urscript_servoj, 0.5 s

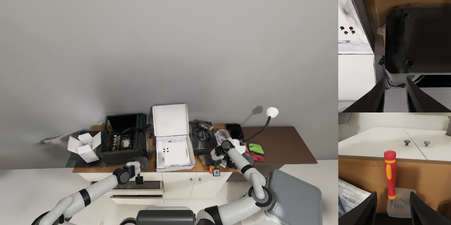R joints 57 126 74 -105 -12 -70 -56, 378 -277 73, 0 0 -100, -7 100 0, 39. L joints -109 82 -109 -138 -60 -11 -45, 339 177 224, 64 6 -76, -9 100 0, 24. Camera -73 -32 1127, 66 4 -75, 2 -100 -3
servoj([0.9988, 2.1959, 1.2969, -1.8376, -0.2176, -1.2159, -0.9767]) # right
rq_move(145) # right
servoj([-1.8952, 1.4285, -1.9067, -2.4043, -1.0473, -0.1987, -0.7941]) # left
rq_move(188) # left

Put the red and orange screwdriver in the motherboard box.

servoj([1.0376, 2.2619, 1.2222, -1.8357, -0.4246, -1.1199, -0.7598]) # right
rq_move(147) # right
rq_move(187) # left
